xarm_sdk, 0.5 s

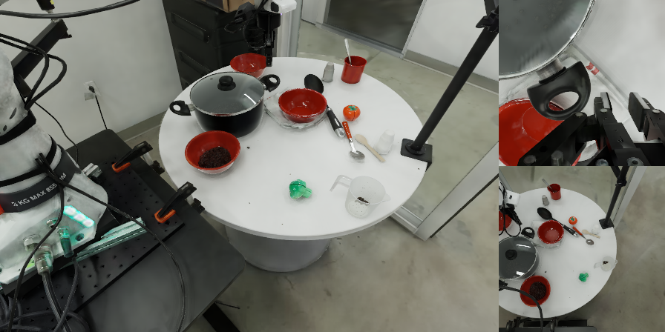R 733 103 143, -5 -6 -100, 78 62 -8, 25. Camera 61 -467 594, 45 47 -75, 69 -72 -4
arm.set_servo_cartesian([733.4, 102.6, 142.7, -175.7, 1.0, 128.8])
arm.set_gripper_position(245)

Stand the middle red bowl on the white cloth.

arm.set_servo_cartesian([704.6, 11.4, 151.3, -171.2, 0.8, 138.5])
